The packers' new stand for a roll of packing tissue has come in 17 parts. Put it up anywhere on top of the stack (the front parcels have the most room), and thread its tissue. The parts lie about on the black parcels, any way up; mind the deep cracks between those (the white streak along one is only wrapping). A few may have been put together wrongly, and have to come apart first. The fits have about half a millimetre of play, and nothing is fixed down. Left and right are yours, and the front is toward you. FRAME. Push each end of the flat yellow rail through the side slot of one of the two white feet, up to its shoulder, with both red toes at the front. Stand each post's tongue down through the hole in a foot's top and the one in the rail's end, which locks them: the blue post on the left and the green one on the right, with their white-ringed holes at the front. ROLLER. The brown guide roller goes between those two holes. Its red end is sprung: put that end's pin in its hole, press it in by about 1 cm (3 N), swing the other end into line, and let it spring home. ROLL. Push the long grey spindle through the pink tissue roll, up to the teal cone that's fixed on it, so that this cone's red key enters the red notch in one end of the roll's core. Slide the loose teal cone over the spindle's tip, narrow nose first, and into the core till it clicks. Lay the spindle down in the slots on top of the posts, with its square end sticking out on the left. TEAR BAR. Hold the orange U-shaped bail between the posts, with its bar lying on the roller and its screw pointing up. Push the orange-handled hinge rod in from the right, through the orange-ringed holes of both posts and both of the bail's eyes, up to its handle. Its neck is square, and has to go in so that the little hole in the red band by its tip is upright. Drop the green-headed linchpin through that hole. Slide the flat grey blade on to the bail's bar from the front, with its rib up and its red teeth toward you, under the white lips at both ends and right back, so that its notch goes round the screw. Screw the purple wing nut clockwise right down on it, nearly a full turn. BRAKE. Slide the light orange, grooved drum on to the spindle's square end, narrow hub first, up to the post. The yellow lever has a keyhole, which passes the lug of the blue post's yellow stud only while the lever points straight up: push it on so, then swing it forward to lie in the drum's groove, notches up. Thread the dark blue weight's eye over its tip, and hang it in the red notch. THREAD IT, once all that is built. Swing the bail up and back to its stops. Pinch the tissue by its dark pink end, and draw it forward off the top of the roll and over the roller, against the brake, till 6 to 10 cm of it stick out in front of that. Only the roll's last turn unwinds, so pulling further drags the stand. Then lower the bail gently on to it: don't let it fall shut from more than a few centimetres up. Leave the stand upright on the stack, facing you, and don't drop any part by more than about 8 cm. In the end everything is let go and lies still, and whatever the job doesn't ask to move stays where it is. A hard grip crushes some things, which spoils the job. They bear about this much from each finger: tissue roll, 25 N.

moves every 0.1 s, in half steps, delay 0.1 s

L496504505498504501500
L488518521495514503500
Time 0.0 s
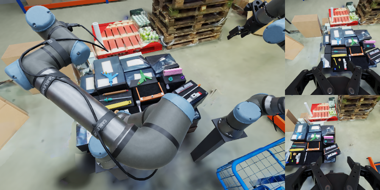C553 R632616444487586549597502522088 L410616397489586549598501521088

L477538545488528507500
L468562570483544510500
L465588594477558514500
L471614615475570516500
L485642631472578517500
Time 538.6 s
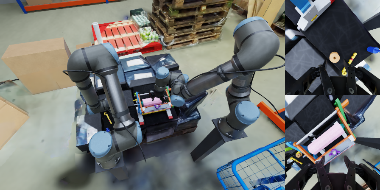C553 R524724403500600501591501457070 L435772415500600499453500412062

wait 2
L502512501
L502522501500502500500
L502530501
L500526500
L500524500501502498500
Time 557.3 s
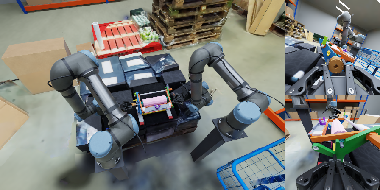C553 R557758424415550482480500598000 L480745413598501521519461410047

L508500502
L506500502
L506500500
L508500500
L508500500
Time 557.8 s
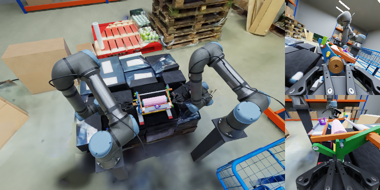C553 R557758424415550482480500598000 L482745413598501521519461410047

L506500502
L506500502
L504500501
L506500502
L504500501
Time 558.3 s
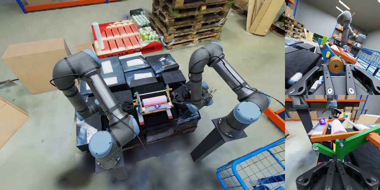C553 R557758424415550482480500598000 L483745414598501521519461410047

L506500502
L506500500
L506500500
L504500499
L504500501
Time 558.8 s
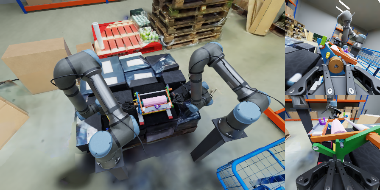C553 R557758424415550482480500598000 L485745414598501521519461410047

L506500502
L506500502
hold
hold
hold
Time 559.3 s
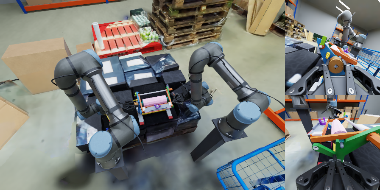C553 R557758424415550482480500598000 L485745414598501521519461410047

hold
R506500500
R512500501
R518500503 L500498500
R516500502
R516500502 L498498499
R514500502
R510500501
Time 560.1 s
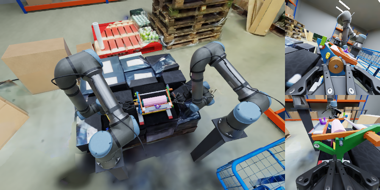C553 R560758425415550482480500598000 L486745414598501521519461410047

R508500500 L498498499498500499490
R508502500 L498498499496500499490
R510502501 L500500500494500498490
R510502501 L500500500494500498490
R510500501 L500500500494500498490
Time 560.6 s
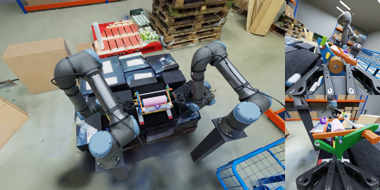C553 R562758425415550482480500598000 L485745414598501520519459411047

R508500500
R506500500 L500502500496500499490
R506502500 L500502500494500498490
R508502500 L500502500494500500490
R509502498
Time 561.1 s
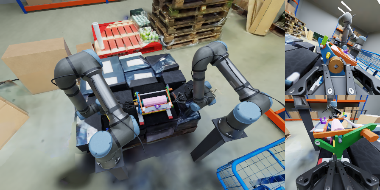C553 R563758426415550482480500598000 L485745414598501521519455412047

R509500498 L500500500496500499490
R506500500
R508500500 L500500500494500498490
R506502500
R506500500
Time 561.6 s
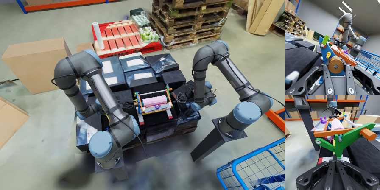C553 R565758426415550482480500598000 L485745414598501521519453414047

L500498500487500496490
L500498500474500495490
L500500500467500493490
L500500500467500493490
L500500500467500493490
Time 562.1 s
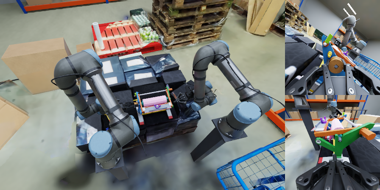C553 R565758426415550482480500598000 L485745414598501521517440422047

L502500501467500493490
L502500501467500493490
L502500501467500493490
L500502500467500493490
L501502498467500493490
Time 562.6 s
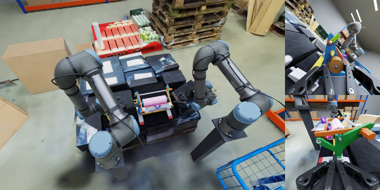C553 R565758426415550482480500598000 L485745414598501521513421440047

L501500498467500493490
L501500498467500493490
L500500500467500493490
L500500500467500493490
L500500500467500493490
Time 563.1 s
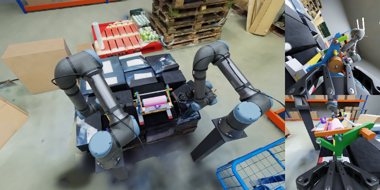C553 R565758426415550482480500598000 L485745414598500520508408462047

L502502501467502493490
L502502501467502493490
L502502501467500493490
L501500498467500493490
L500500500467500493490
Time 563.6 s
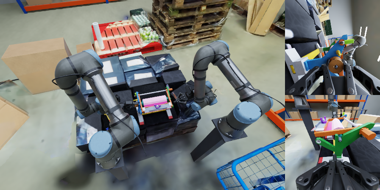C553 R565758426415550482480500598000 L485745414598500520503401487047

L500500500465500492490
L500500500465500492490
L501502498467500493490
L500502500467500493490
L500502500466500494490
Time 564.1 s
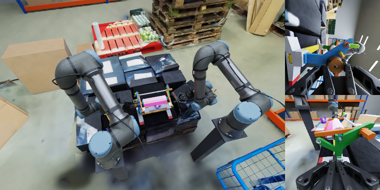C553 R565758426415550482480500598000 L485745414598500520497401513047

L500500500466500494490
L500500500467500493490
L500498500467500493490
L500500500479500494490
L501502498490500497490
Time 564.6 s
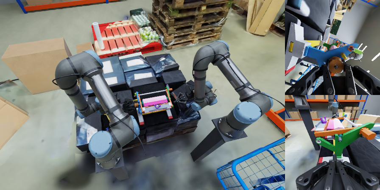C553 R565758426415550482480500598000 L485745414598500520492408538047

hold
hold
hold
hold
L500502500500500500514
L500500500500500500509
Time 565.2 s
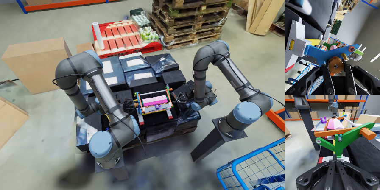C553 R565758426415550482480500598000 L485745414598499520491409540047

L500500500500500500509
L500500500500500500505
hold
hold
hold
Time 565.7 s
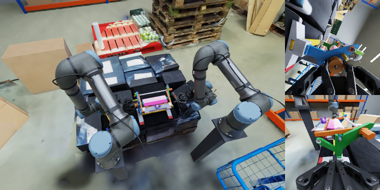C553 R565758426415550482480500598000 L485745414598499520491409540056

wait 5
L490500499
L480500496
L478500496
L481500494
L482500497
L480500496
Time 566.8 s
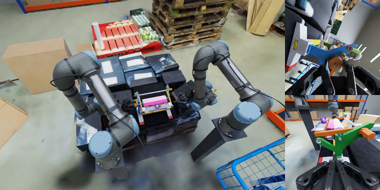C553 R565758426415550482480500598000 L482745413598499520491409540056

L482500497
L483500495
L484500498
L488500497
L490500499
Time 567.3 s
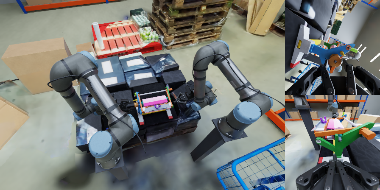C553 R565758426415550482480500598000 L478745412598499520491409540056

L490500497
L490500497
L490500497
L492500498
L492500498
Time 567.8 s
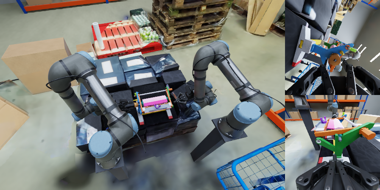C553 R565758426415550482480500598000 L476745412598499520491409539056

L492500498
L494500498
L494500500
L494500498
L494500498
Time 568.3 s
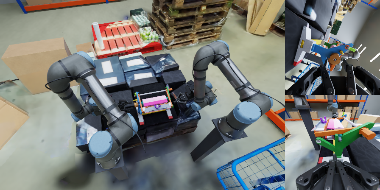C553 R565758426415550482480500598000 L474745412598499520491409539056

L494500498
L496500499
L494500498
L494500498
L494500498
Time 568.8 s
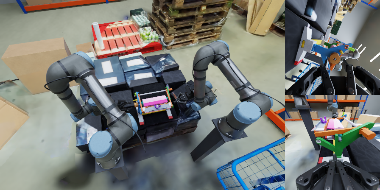C553 R565758426415550482480500598000 L473745411598499520491409539056

L496500499
L496500499
hold
hold
hold
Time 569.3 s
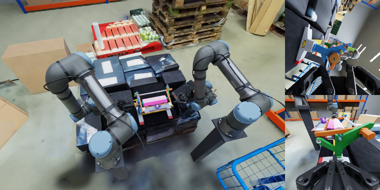C553 R565758426415550482480500598000 L472745411598499520491409540056

hold
L499498502
L500496506497498497500
L500490515493494494500
L498486522488490490500
L498482529484488489500
L494480536481484486500
L492478543477482485500
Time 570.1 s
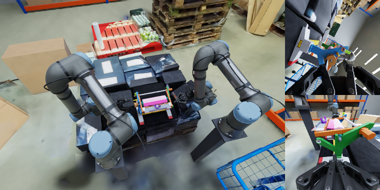C553 R565758426415550482480500598000 L471742415596495526483413546056

L488478551474478482500
L484480556468478480500
L481482559464476479500
L476488562460474478500
L471494565456472479500
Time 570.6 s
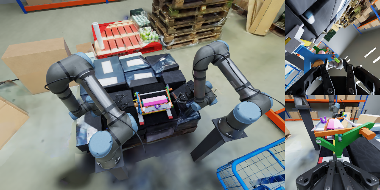C553 R565758426415550482480500598000 L468738427589490545462430560056

L467504565454472480500
L465510565450472479500
L462520560447472481500
L462530554443474482500
L462538545440474483500
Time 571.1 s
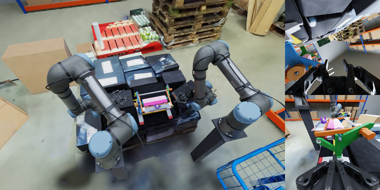C553 R565758426415550482480500598000 L460740442575498566438465570056

L464544538438476484500
L466552526435478486500
L469558514434480485500
L471560500433482487500
L477560485432486489500
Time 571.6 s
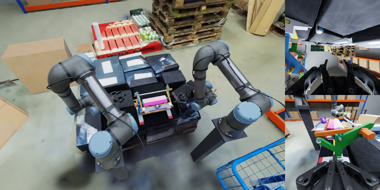C553 R565758426415550482480500598000 L451751449563526573423508563056

L481556472432488489500
L486550461432492491500
L490544449432494491500
L492536440434498491500
L493526431436498492500
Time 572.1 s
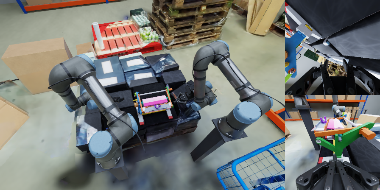C553 R565758426415550482480500598000 L447762441561557555421544542056

L494516427437502494500
L497506424439504495500
L497496424443508494500
L497486424448508493500
L494480427452510494500
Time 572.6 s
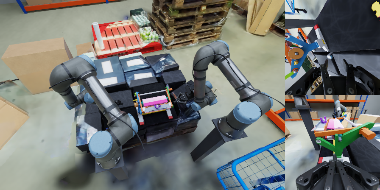C553 R565758426415550482480500598000 L446764424565573521424563517056

L493474431454510493500
L493470438460510495500
L493468444464510496500
L491470452470508498500
L490472462474508497500
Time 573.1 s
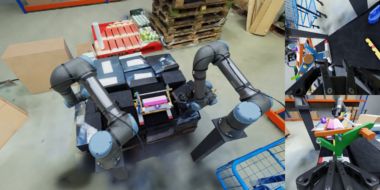C553 R565758426415550482480500598000 L444758409569572491428569501056

L492476469480506496500
L494482477486506498500
L498490485492504498500
L497496495
hold
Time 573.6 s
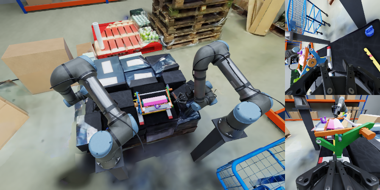C553 R565758426415550482480500598000 L443754403570569480429571495056

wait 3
L501500498
L499502498504504501500
L499506496508508502500
L497508495514514502500
L497510495518518503500
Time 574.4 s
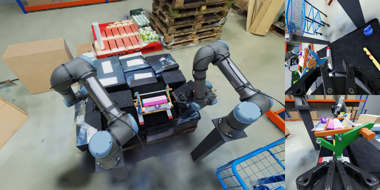C553 R565758426415550482480500598000 L442754403569569479429570499056

L495510495524524505500
L493514494527528506500
L492514491530532504500
L492518491532536505500
L490518491534540506500
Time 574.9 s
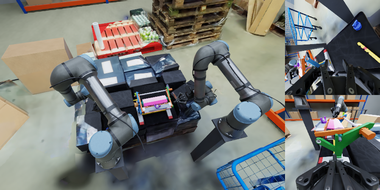C553 R565758426415550482480500598000 L441757401563575480430566527056

L488520492536544506500
L486520492536548506500
L486520492537550509500
L485520494537552509500
L483520495539554509500
